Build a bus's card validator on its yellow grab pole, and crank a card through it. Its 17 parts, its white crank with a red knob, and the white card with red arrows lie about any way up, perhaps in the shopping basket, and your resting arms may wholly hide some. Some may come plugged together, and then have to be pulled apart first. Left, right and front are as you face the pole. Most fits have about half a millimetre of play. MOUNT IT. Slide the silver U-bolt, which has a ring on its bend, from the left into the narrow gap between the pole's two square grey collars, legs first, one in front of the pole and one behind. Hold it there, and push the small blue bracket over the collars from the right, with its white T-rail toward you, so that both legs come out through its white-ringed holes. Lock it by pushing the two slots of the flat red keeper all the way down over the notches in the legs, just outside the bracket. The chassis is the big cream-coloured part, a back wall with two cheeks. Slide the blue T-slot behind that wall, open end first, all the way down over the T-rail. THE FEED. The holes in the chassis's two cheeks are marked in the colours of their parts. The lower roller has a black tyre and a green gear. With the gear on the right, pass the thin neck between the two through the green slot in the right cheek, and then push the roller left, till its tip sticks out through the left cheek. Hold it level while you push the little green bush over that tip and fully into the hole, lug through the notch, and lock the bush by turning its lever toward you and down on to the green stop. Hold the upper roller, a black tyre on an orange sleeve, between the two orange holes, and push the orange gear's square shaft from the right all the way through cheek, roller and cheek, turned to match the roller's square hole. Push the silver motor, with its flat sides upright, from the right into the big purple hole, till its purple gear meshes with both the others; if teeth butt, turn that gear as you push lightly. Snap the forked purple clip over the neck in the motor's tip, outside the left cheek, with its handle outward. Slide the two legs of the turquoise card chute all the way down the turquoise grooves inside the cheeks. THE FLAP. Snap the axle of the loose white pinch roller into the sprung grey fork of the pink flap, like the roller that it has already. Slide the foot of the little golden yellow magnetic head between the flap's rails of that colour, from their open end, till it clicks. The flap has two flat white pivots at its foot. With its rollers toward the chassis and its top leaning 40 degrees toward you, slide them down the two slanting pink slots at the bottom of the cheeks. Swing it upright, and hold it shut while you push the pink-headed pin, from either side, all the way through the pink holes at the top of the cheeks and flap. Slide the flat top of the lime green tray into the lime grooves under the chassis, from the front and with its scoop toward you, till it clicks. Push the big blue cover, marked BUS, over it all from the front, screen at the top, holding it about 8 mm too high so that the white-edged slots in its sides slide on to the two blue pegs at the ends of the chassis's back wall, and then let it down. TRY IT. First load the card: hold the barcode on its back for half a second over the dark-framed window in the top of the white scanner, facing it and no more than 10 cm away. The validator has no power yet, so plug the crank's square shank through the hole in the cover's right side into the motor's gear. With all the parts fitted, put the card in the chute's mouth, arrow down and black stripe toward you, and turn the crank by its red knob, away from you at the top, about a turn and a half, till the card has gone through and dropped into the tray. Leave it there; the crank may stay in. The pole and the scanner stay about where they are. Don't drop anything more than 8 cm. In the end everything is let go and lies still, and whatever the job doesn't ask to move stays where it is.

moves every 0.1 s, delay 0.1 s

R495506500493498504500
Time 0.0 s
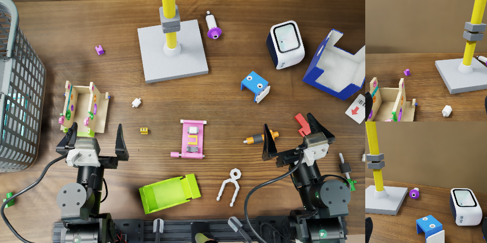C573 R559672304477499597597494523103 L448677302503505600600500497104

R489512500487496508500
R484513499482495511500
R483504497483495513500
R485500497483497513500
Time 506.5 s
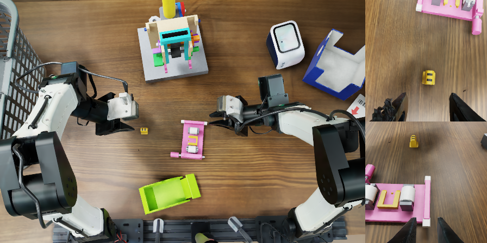C573 R516712315413549506506498600020 L465707311564577501504498400038

L510516492502505491500
L509517492501504491500
L509517492501504492500
L509514492500503493500
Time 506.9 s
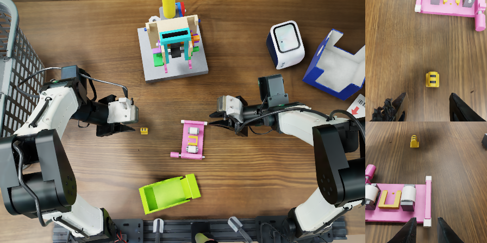C573 R516712315413549506506499600020 L465710311566575503501503400038

L509510491498502493500
L509508492497501493500
L508508492497501494500
L508509492497501494500
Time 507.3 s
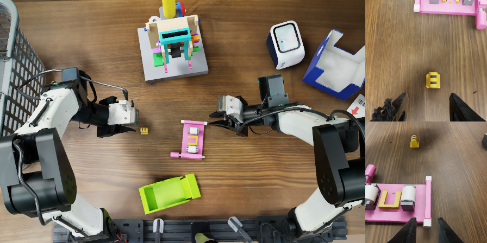C573 R516712315413549506506499600020 L465711311567574503500505400038

L508509492497501494500
L506507494497501495500
L504503497499501497500
L502500499
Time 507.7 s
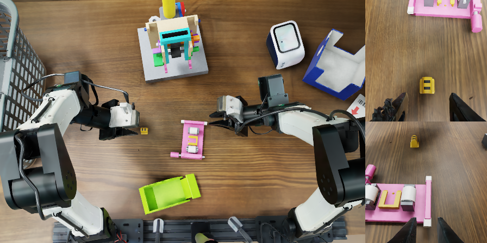C573 R516712315413549506506499600020 L467713309570571501499502400038

hold
hold
hold
hold
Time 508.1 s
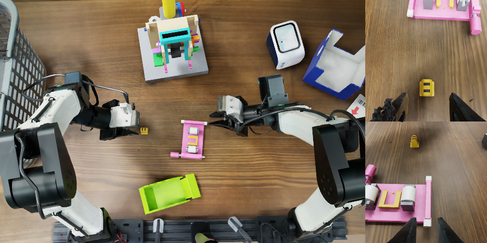C573 R516712315413549506506499600020 L467713309571570501499503400038

R497507501 L503508500499500500492
R495514501499501499500 L506516500499500500492
R493519500 L508519499
R494520498496503499500 L509517498496499499500
R497516496496503498500 L509510498496500499500
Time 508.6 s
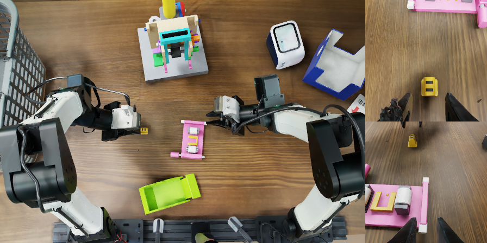C573 R513714317413548507505495600020 L468718310571570502499504400030

R498515493494503498500 L509507498497500500500
R497515493495502498500 L509507499
R496516493495502498500 L510507499
R496516493495502498500 L509507498
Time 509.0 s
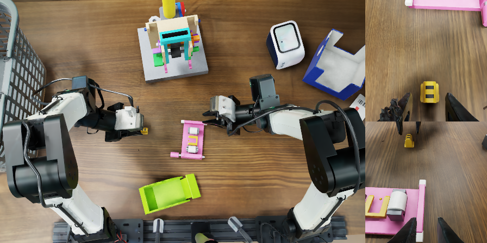C573 R511716317412548506505496600020 L469721310571570502498504400030

R498514493495503498500 L508506498497499500500
R498514493495503498500 L506504498
R498515492495503497500 L505502498
R499515492495502497500 L505501498
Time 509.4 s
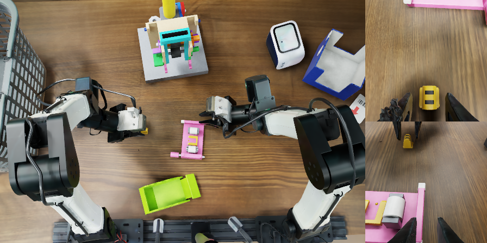C573 R509717317412548507505496600020 L470722310571570501499503400030

R501514492495502497500 L505500499
R503511494496502498500 L505500499
R504509494497502498500 L504500499
R504508494497502498500 L502500500
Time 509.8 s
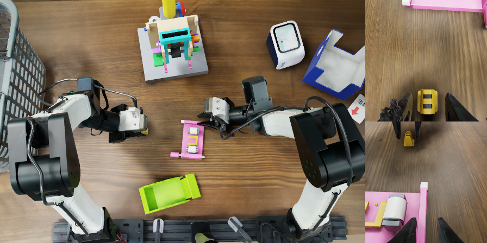C573 R508719317413548506505498600020 L471722309571570501499502400030

R504508494497502498500
R504509494497502498500
R503507495498502498500
R502505497
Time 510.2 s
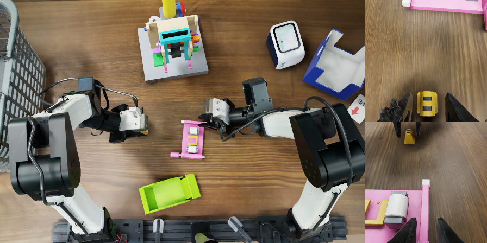C573 R509720316413549506507499600020 L471722309571570500500501400030

R501503498
hold
hold
hold
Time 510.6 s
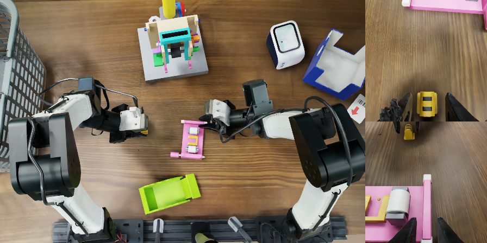C573 R509721315414550507508500600020 L471722309571570500500501400030

hold
R500500500500499501479 L500500500500500500469
R500500500500500501479 L500500500500500500469
R500499500500499501491 L500500500500500500488
R500500500500499500492 L500500500500500500488
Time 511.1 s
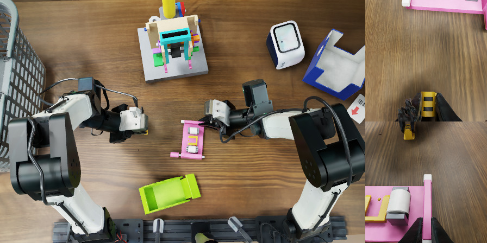C573 R509721315414550507508500600009 L471722309571570500500501400012

R500500500500499500492 L500500500500500500488
hold
hold
hold
R500499502
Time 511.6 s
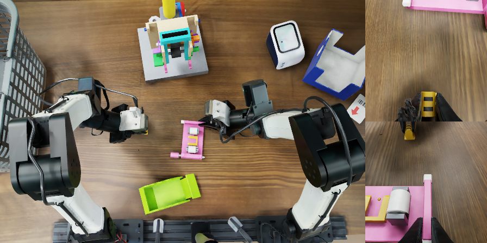C573 R509721315414550506507500600009 L471722309571570500500501400012

hold
hold
hold
hold
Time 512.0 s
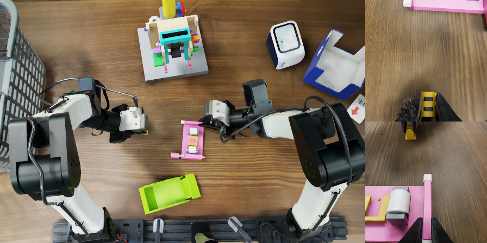C573 R509721315414550506506500600009 L471722309571570500500501400012

L505493499500501500490
L509487497501502501490
L522482496
L531478494502502501490
L526481495
